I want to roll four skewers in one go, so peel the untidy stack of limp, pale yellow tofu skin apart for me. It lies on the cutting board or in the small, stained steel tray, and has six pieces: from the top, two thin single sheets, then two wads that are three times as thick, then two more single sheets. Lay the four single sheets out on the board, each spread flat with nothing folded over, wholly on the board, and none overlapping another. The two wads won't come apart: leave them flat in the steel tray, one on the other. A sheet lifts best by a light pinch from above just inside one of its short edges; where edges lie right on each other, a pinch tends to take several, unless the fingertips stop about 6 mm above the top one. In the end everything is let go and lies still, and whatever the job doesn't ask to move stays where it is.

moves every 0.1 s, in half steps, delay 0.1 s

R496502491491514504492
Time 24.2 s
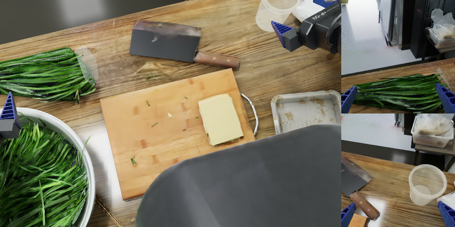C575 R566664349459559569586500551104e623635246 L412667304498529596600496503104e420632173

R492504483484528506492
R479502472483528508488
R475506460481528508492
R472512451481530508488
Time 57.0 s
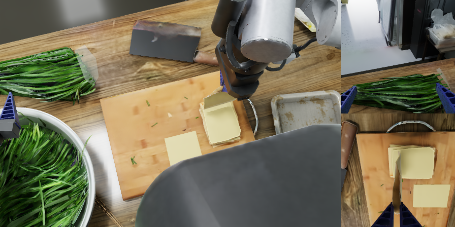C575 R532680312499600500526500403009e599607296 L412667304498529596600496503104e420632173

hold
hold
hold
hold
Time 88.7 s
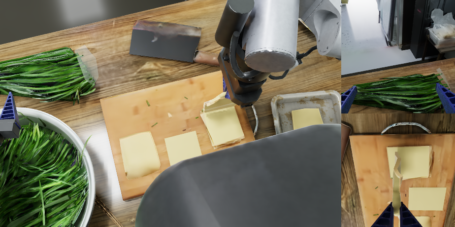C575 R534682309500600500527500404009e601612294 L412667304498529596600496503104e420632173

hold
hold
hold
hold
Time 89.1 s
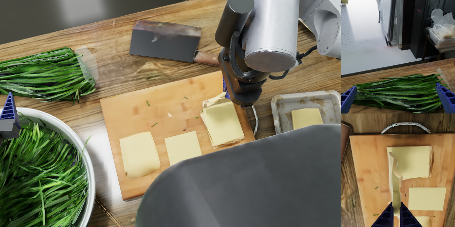C575 R534682309500600500527500404009e601612294 L412667304498529596600496503104e420632173

hold
hold
hold
hold
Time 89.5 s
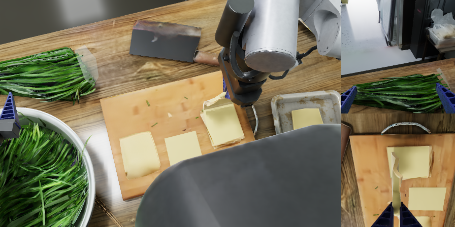C575 R534682309500600500527500404009e601612294 L412667304498529596600496503104e420632173

hold
hold
hold
hold
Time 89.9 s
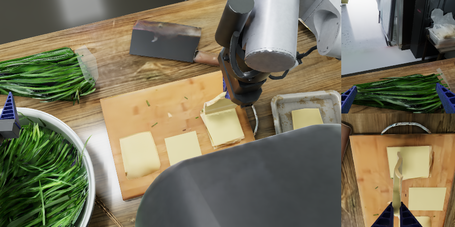C575 R534682309500600500527500404009e601612294 L412667304498529596600496503104e420632173

hold
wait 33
R515500504
R530500506500504500500
R551500511500508500500
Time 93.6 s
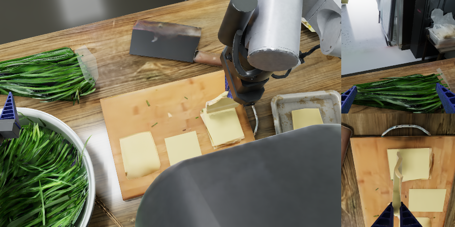C575 R537682310500600500525500403010e604611292 L412667304498529596600496503104e420632173

R562498514500506500500
R543500511
R541500509500504500500
R557500513
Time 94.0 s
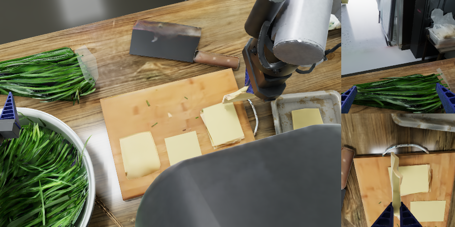C575 R547682312500600500522500402010e612607288 L412667304498529596600496503104e420632173

R570500516500504500500
R543500509
R544500512500504500500
R556500515500504500500
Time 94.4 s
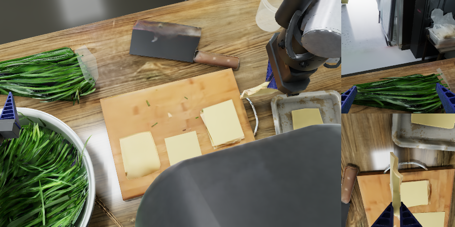C575 R559682315499600500521500402010e619603284 L412667304498529596600496503104e420632173

R572500519501506498500
R543500509
R544502512500504500500
R558502515499504502500
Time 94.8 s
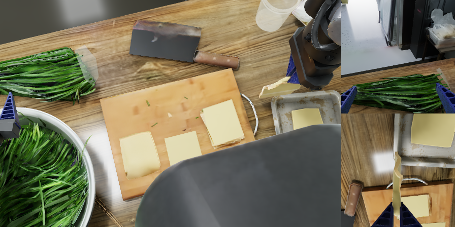C575 R570682317499600500518500402010e624599279 L412667304498529596600496503104e420632173

R573500519500506500500
R545500510
R543508509501506498500
R554518514500506500500
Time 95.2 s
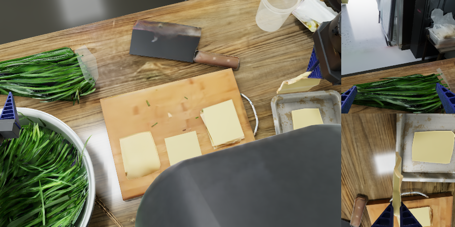C575 R581682320499600500515500401010e628595275 L412667304498529596600496503104e420632173

R546514512
R533516499500506500500
R532522490500506500500
R528536472
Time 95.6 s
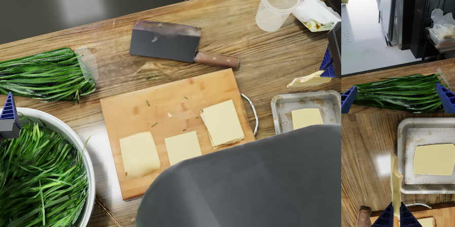C575 R590686321500600501511501401010e630593272 L412667304498529596600496503104e420632173

R513546460
R505548443
R506544439
R505532452
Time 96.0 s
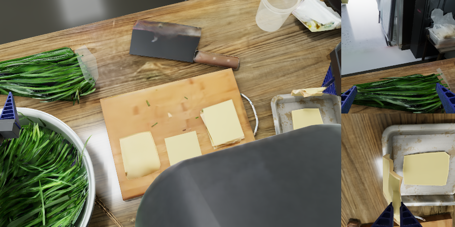C575 R592695312500600501510501400010e632593268 L412667304498529596600496503104e420632173

R505532450
R504540445
R505538443e509510480
R503540449e509516480
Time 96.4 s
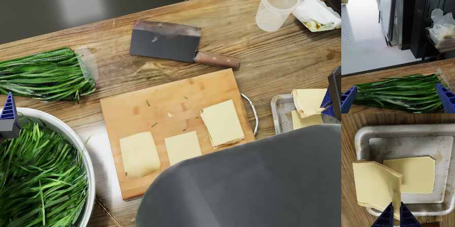C575 R593702302500600500510500401010e634593265 L412667304498529596600496503104e420632173

R501546451
R501546449
R503548449
R503550451
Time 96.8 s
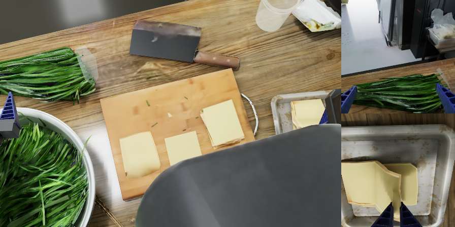C575 R594712294500600501510501401010e635597262 L412667304498529596600496503104e420632173

R501532465
R500526477
R500530484
R501526482
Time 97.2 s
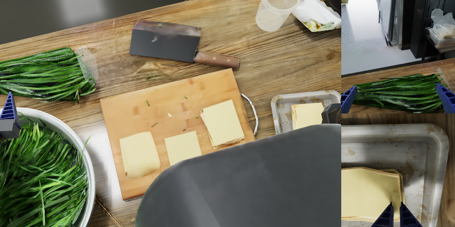C575 R594718289500600501511501401010e636601260 L412667304498529596600496503104e420632173

R501516488
R501506496500500500514
R501500496498500499513
R499468496498500499508
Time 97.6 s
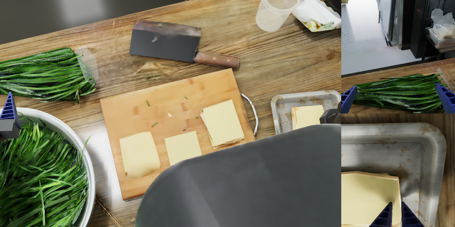C575 R594720287500600500510500401021e636601259 L412667304498529596600496503104e420632173

R500436500
R498456501
R496488499
R499500496
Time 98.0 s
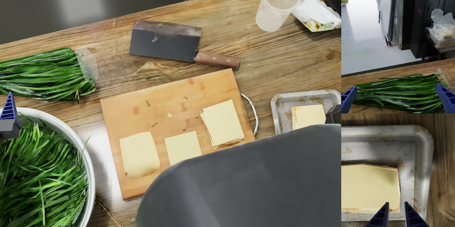C575 R594712288500600500510500401021e636595260 L412667304498529596600496503104e420632173

hold
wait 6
R479486509502496501500
R458470518502492501500
R439476525501492502500
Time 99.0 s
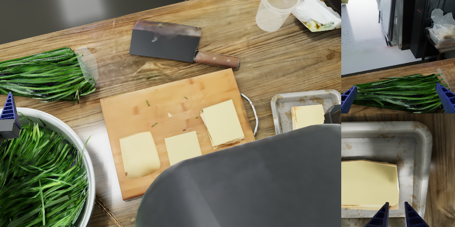C575 R591709288500600500513500401021e635597261 L412667304498529596600496503104e420632173

R433490528499494502500
R433494528499494502500
R434496530500494500500
R435500528500494500500
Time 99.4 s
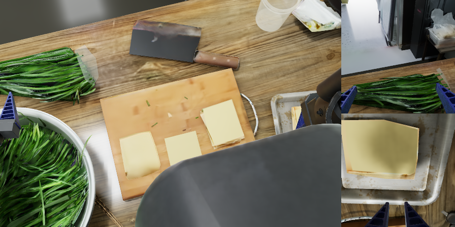C575 R577708294500600499518499402021e631606266 L412667304498529596600496503104e420632173

R435500528
R437500529500496500500
R435500528501494498500
R437500529501494498500
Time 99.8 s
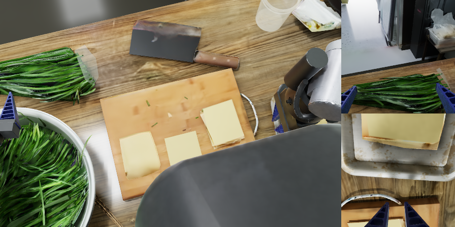C575 R563708299500600500522500402021e623616273 L412667304498529596600496503104e420632173

R437500529500494500500
R437500529500494500500e447540527
R439500527500494500500e444538524
R437502529500494500500
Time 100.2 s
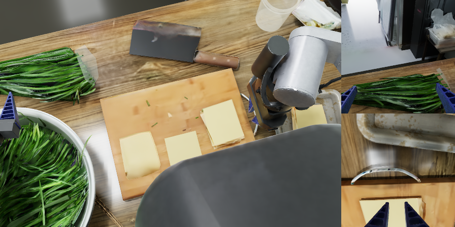C575 R550708304500600499526499403021e612624280 L412667304498529596600496503104e420632173

R438506531502494501500
R444506524
R467504516501498498500
R474512512501496498500
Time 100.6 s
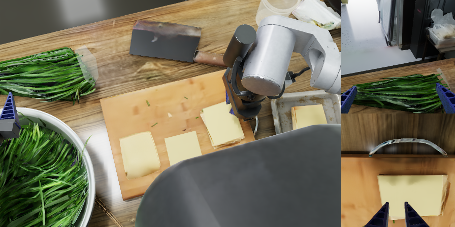C575 R538708310499600500529501404021e601628284 L412667304498529596600496503104e420632173

R477520510499494498500
R477518508
R483514510500498500500
R488510505
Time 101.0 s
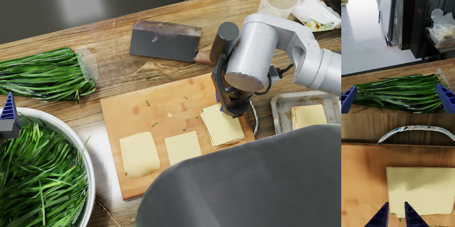C575 R534712311500600500532500405021e596630286 L412667304498529596600496503104e420632173

R495512503
R499512502
R502514501
R501514498
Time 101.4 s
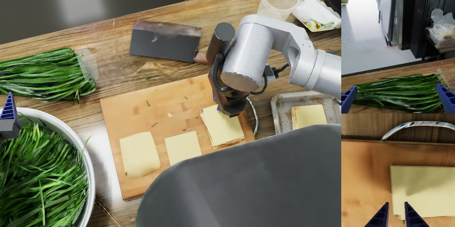C575 R533714312499600500532500405021e595630286 L412667304498529596600496503104e420632173

R501514496
R502514499
R502510499
R501504498
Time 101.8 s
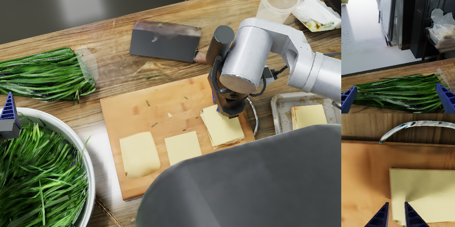C575 R533716312500600500532500405021e594631285 L412667304498529596600496503104e420632173

hold
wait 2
R500502500500500500495
R502502501500500500495
R500500500500500500494
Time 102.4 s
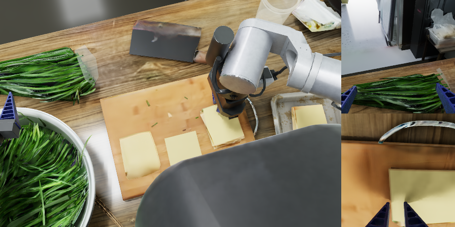C575 R533716312499600500532500405017e594631285 L412667304498529596600496503104e420632173

R500500500500500500494
R500500500500500500494
R500500500500500500495
R500500500500500500495
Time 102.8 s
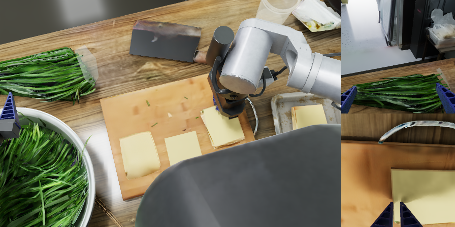C575 R533716312499600500532500405010e594631285 L412667304498529596600496503104e420632173

R500500500500500500495
R500500500500500500495
R500500500500500500495
R500500500500500500507
hold
